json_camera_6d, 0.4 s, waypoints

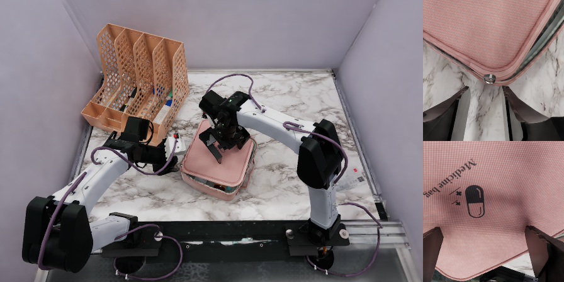R 57 37 836, -8 41 91, 79 -53 30, 88. L -122 79 818, 74 18 64, 21 85 -48, 36. Camera 854, 0 -49 -87
{"right": {"position": [0.057, 0.037, 0.836], "rotation": [-0.604, -0.745, 0.283, 0.794, -0.528, 0.302], "gripper": 0.088}, "left": {"position": [-0.122, 0.079, 0.818], "rotation": [0.635, -0.491, -0.596, 0.209, 0.852, -0.480], "gripper": 0.036}}

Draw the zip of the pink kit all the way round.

{"right": {"position": [0.063, 0.048, 0.845], "rotation": [-0.611, -0.734, 0.298, 0.790, -0.535, 0.301], "gripper": 0.088}, "left": {"position": [-0.122, 0.087, 0.828], "rotation": [0.664, -0.494, -0.562, 0.214, 0.845, -0.490], "gripper": 0.026}}
